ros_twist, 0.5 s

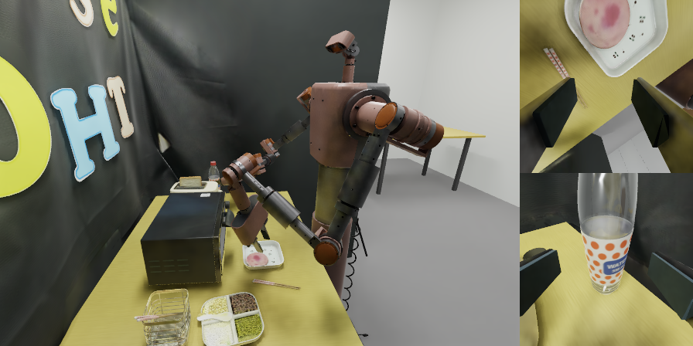R 512 -349 127, 69 -62 -38, -67 -75 1, 78. L 351 256 130, -35 -18 -92, -52 -78 35, 48. Camera 438 981 652, -10 -93 -34, -99 11 0

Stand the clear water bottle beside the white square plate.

right_twist: {linear: {x: 0.041, y: -0.030, z: -0.012}, angular: {x: 0.01, y: -0.03, z: 0.00}}
right_gripper: {position: 0.073}
left_twist: {linear: {x: 0.000, y: 0.000, z: 0.000}, angular: {x: 0.00, y: 0.00, z: 0.00}}
left_gripper: {position: 0.048}
